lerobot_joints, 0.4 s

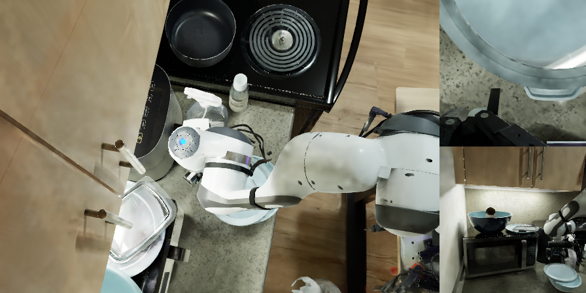R joints 0 45 -10 -93 5 129 29, 643 -106 78, -15 -4 -99, 62 77 -12, 84. Camera 604 160 1508, 1 -22 -98, -100 -4 -1
{"j1.pos": 0.4, "j2.pos": 44.5, "j3.pos": -10.0, "j4.pos": -92.9, "j5.pos": 4.6, "j6.pos": 129.2, "j7.pos": 29.4, "grip.pos": 96}

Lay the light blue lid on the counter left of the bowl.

{"j1.pos": -0.1, "j2.pos": 43.8, "j3.pos": -9.6, "j4.pos": -94.6, "j5.pos": 5.1, "j6.pos": 131.5, "j7.pos": 29.3, "grip.pos": 29}
